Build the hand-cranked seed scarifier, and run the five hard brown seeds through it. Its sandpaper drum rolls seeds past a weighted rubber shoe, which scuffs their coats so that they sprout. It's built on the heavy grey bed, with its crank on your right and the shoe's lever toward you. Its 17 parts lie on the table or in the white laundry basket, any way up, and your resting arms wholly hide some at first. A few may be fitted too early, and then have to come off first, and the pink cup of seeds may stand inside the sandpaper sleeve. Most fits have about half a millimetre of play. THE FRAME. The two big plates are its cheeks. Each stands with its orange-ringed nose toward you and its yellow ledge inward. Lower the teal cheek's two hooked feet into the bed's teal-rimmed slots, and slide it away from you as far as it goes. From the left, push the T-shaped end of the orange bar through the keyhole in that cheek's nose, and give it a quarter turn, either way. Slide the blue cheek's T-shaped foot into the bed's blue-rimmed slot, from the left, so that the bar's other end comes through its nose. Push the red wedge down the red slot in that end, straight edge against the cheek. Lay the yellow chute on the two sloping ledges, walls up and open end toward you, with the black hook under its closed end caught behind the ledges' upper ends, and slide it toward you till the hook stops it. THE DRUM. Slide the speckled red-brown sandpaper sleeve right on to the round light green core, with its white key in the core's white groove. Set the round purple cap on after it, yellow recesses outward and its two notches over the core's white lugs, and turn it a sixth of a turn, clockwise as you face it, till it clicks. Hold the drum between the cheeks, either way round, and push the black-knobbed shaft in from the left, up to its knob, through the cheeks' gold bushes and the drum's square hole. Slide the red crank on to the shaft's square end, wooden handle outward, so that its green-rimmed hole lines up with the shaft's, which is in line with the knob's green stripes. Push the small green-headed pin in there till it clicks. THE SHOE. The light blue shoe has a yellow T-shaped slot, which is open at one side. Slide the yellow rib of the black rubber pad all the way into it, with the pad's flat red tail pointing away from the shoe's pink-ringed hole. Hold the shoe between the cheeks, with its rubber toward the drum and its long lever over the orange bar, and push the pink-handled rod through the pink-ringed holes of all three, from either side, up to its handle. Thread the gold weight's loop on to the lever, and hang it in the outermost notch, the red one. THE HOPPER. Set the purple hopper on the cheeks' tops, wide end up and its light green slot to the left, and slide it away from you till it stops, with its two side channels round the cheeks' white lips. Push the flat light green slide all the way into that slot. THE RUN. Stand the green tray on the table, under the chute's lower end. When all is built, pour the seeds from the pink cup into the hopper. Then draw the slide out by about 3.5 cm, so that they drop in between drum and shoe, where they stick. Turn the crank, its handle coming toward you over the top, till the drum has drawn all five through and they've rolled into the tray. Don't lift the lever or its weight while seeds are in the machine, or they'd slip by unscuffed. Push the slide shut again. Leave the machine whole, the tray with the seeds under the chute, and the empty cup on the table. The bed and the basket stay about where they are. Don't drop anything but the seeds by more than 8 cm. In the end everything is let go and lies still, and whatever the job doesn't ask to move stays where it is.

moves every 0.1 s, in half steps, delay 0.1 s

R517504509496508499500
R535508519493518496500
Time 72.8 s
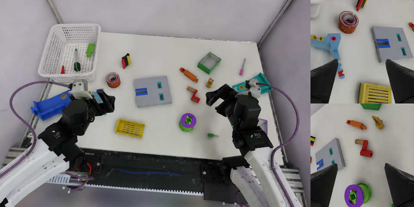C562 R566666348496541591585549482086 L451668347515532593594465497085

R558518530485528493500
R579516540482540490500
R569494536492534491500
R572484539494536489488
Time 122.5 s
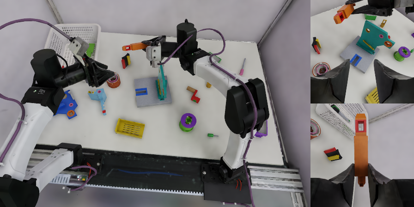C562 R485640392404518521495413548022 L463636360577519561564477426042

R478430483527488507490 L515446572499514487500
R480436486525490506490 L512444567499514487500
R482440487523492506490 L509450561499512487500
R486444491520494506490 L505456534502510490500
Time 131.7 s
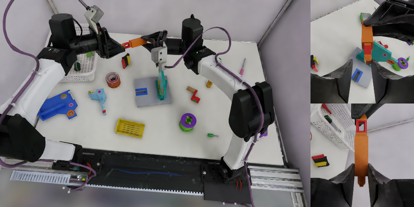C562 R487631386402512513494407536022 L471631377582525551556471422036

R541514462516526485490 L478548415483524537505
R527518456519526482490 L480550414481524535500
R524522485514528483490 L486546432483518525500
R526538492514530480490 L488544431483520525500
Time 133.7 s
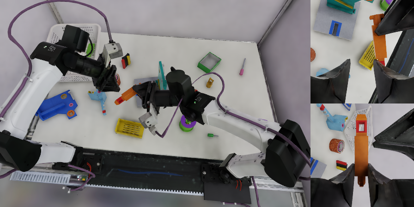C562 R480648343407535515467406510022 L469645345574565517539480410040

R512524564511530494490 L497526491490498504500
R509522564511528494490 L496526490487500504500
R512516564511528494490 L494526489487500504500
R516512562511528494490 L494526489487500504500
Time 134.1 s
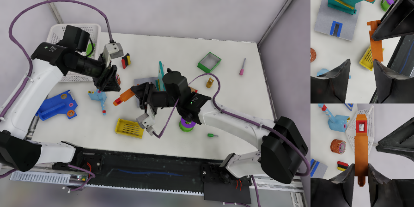C562 R478651343408536515465407510022 L469645346574565518539480410040

R521506561513528496490 L496526487487500504500
R522500562511528497490 L497520489490500504500
R522500562511528497490 L497514491491500503500
R523502561511528497490 L499508496
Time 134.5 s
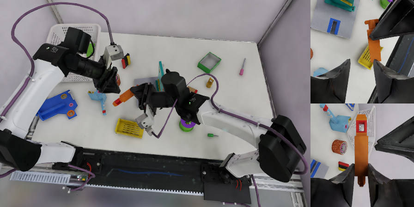C562 R478651343408536516465407510022 L469647345573567515540477411040

R521502555511526497490 L497506497
R519498548510524496490
R518498538509520497490
R515498527506514497490
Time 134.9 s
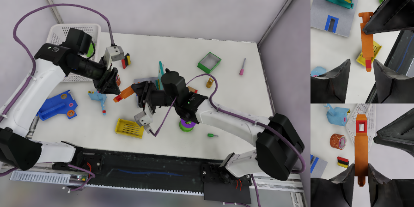C562 R479652348410536524465407509022 L469648344573567514540476411040

R510498516504508499490
R504500507
hold
hold
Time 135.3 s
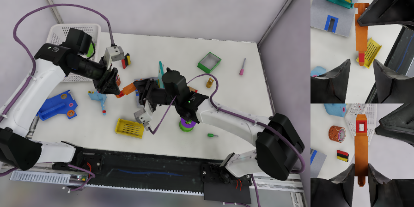C562 R481651351411536529465407509022 L469648344573567514540476411040

R499500496
R499500496
R499500496
R499500496
R499500496
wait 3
L511508503500500500490
L523518506500502500490
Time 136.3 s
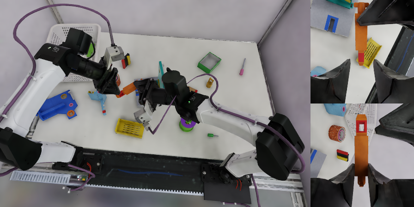C562 R481651351411536529465407509022 L469649344572567514540475412038

L530526510501502499492
L534526517
L532526524
L532522527506496500500
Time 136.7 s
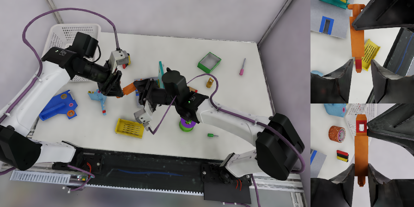C562 R481652351411536528465407509022 L473653343573568511537474411031

L527516524506496500500
R497498497 L527512524509498497500
R496496496 L527508524507498496500
R494494494 L528508523507500496500
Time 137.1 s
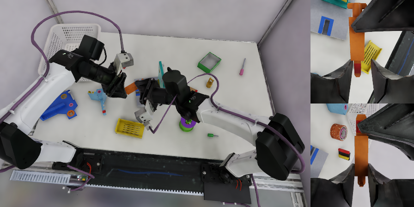C562 R482652352412538530464407510022 L474656343571569511539474412031

R493494496 L528504523509500494500
R492492494 L529504524507502493500
R490490493501496504490 L532504524509502492500
R490490493501496504490 L532500524509502492500
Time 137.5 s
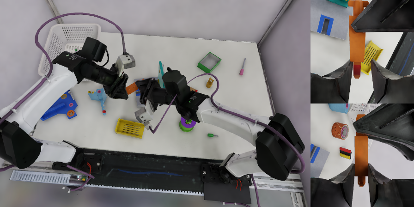C562 R482653352413539531463408511022 L475658344570571511541474412031

R490490493501496504490 L531496523510502490500
R489490491501494504490 L531492523510504490500
R489490491501494504490 L531490523510504490500
R489490491501494504490 L530490521511504489500
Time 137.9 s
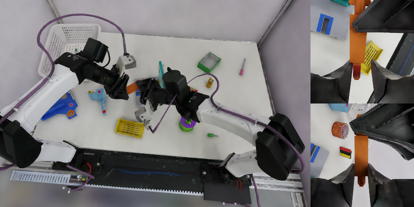C562 R482653352413539531463408511022 L475659344569571512542474413031

R490490493501494504490 L528490523511504489500
R490490493501494504490 L528488523511506489500
R490490493501494504490 L528486523513506490500
R490488493501494504490 L528486523513506490500
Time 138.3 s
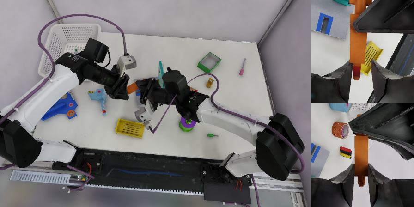C562 R483653352413539531463408511022 L476660344569572512542474413031

R490490493501494504490 L528486523513506490500
R490488493501494504490 L528484523513506490500
R490488493501494504490 L528484523513506487500
R490488493501494504490 L528484523513506487500
R490490493501494504490 L528484523513506487500
R490488493501494504490 L528484523513506487500
R489488491501494504490 L527484521511506489500
R489490491501494504490 L525484520511506489500
R489488491501494504490 L525484520511506489500
R489488491501494504490 L525482520511506489500
R487488490503494506490 L525482520511506489500
R487488490503494506490 L525482520511506489500
R487488490501494504490 L525482520511506489500
R489488491503494506490 L525482520511506489500
R489488491503494506490 L525482520511506489500
R487486490503494506490 L525482520513506487500
R489486489503494506490 L525480520513506487500
R487486490503494506490 L525480520513506487500
R487486490503494506490 L525480520513506487500
R487486490503494506490 L525480520513506487500
R489486489503494506490 L525480520513506487500
R487486490503494506490 L501478510506502494500
R489486491503494506490 L476476498500500500500
R489486489503494506490 L466464497
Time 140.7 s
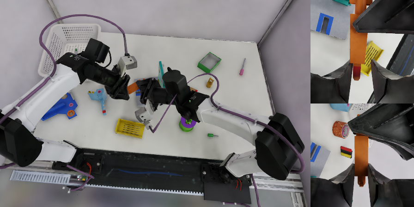C562 R483653352413539531463408511022 L476661344569572511542473413031

R490490490501494504490 L459452495
L463446497
R520518517496510493490 L462452498
R555522519492516486490 L466464500507498501500
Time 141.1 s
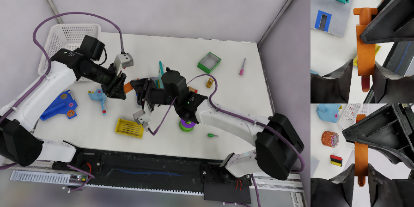C562 R477647348408530524470405504022 L473656343570571508540471413031

R586524519490518482490 L470474501506496503500
R588524515489518480490 L475478503506496503500
R599516504489516483490 L474480505507494504500
R599518490489512483490 L476480504506494506500
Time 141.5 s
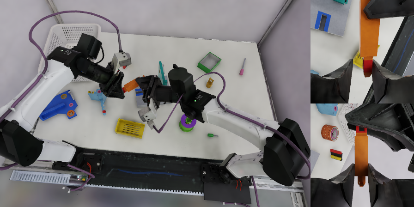C562 R485643350409531528469405506022 L472655342572569507538470413031

R589528485486508483490 L473484504507494507500
R594534478476508484490 L473488507506494509500
R592546474466510486490 L484492501504498504500
R589570477448512484490 L501496493508506500500
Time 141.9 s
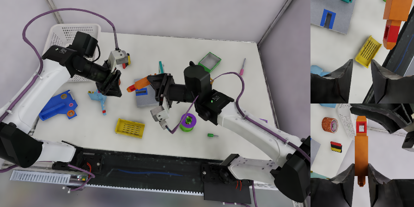C562 R496638347410532528469405508022 L469653344569571512542474413031

R585584475437516484490 L514498489516514496500
R572590477427518485490 L521498487526522492500
R562588475424518488490 L528504489533528490500
R555578476424520491490 L534510489537532489500
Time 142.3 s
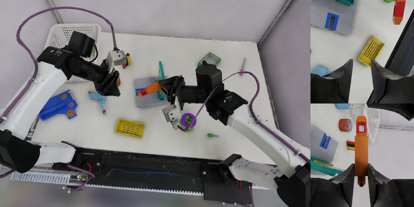C562 R505645345412541523467411531022 L469651342571569515536483408031

R551564478425522492490 L538510490540534486500
R547556476427522494490 L541506493544536485505
R545556475427522494490 L541502493545536483505
R544560474424522494490 L544500493544538482506
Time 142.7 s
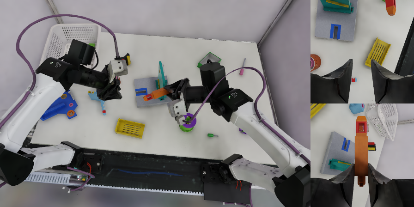C562 R510648343412545517471422555022 L471652340575564519523502403035

R543560472422524492490 L545500492544540482500
R540554469422524492490 L547500491544540482500
R540548466422524492490 L548500489544540482500
R540544464422524495490 L547498488545540481500
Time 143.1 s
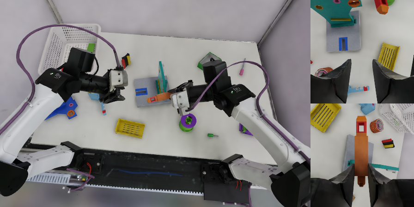C562 R514652341413548511477440577022 L475652339580556520508522403037

R540544464422524495490 L545496489545540481500
R539540459422524495490 L544498488545540481500
R534536458422524495490 L545496486545542483500
R533528456421524496490 L545498483545542483500
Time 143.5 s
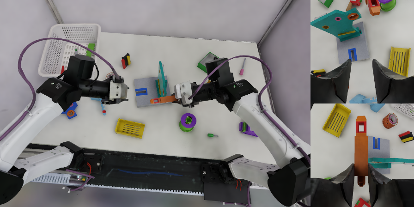C562 R517654338413549505485463592022 L478652339586548518495543410037

R533524456421524496490 L547498482545542483500
R531522458421524496490 L544500479545542483500
R530520456424524496490 L544498479545542483500
R527518456431522495490 L541498479545542483500
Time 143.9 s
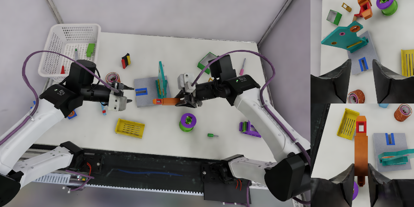C562 R520654336412548500494488599022 L482651337590540514484562423037

R524514459436518495490 L543498478545542483500
R522512465445516495490 L541500476545542483500
R520512469449514497490 L541500474545544483500
R520516472458512494490 L538500473545544483500
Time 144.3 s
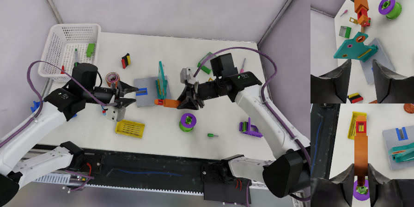C562 R521654333412547497500506600022 L486650337594534507477578442037

R517516475465510495490 L537502472545542483500
R516516479472508494490 L538506471544542485500
R514516480475506494490 L538510468540540486500
R516518482476506493490 L543512469533534488500
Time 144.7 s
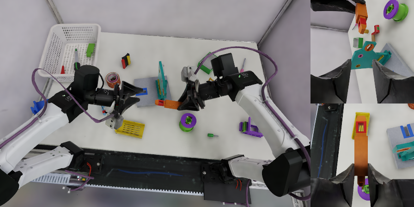C562 R521653332412546496501511599022 L490649336596528500474590466037

R516518482477506494490 L543516472523528489500
R514516483480504494490 L540518475516522490500
R509512486484504496490 L531516480510518493500
R504508487489502497490 L526518483504512496500
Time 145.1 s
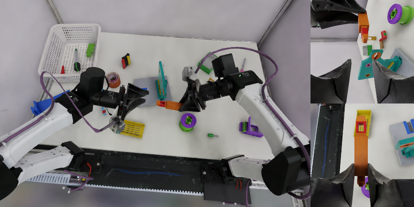C562 R523655331412548495504518598022 L495649334597525494474594480037

R503506492493500499490 L524520485500510497500
R501504496 L526524483496508499500
L527528488494506500500
L521532490493504501500
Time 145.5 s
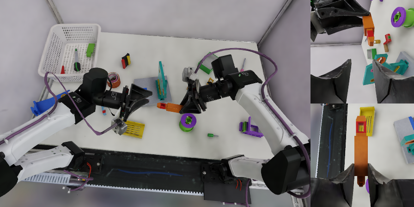C562 R523656330413548493504522597022 L498648333597523491475596484037

L516532493490502501500
L509530494490500501500
L507530493490500501500
L506530492489502503500
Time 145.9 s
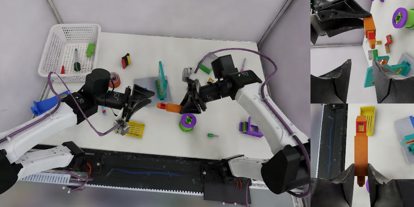C562 R523656330413548493504522597022 L499648333597523492476596485037

L507530490489502503500
L504524493490502501500
L503516494493502501500
L500504497
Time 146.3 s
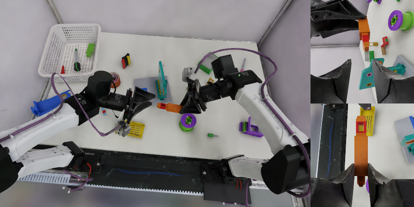C562 R523656330413548493504522597022 L499652332597524490474595481037

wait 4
L501498496
L501498496
L500498497
hold
L511500497500500497493
